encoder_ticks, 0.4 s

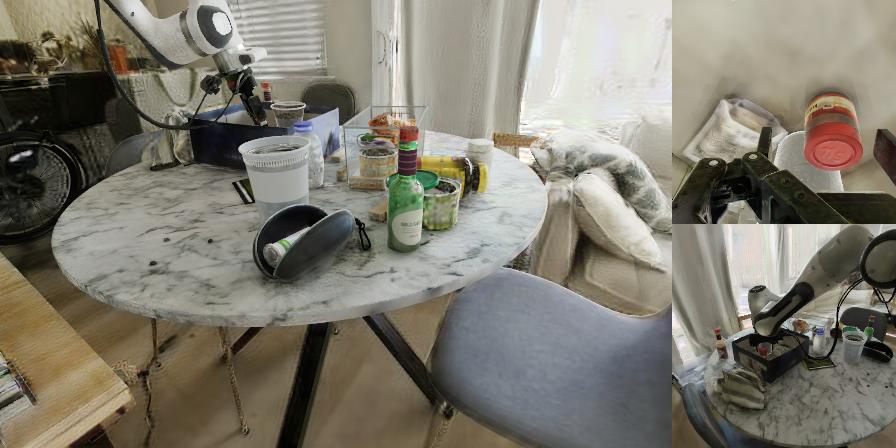R joints 12 48 1 -81 -19 139 54, 762 141 70, 22 -15 -96, 49 87 -2, 72. Camera 93 -643 277, 69 56 -46, 61 -79 -6
2185,2593,2059,1125,1830,3632,2665,72

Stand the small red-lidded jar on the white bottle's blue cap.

2186,2662,2052,1190,1824,3658,2667,72
